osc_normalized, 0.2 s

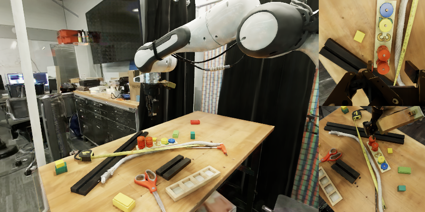R 721 -15 165, 2 2 -100, -91 42 -1, 57. Camera 130 478 406, 71 -66 -24, -69 -73 -4

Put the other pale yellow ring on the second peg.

[0.017, 0.034, 0.001, 0.000, 0.000, 0.000, -0.38]
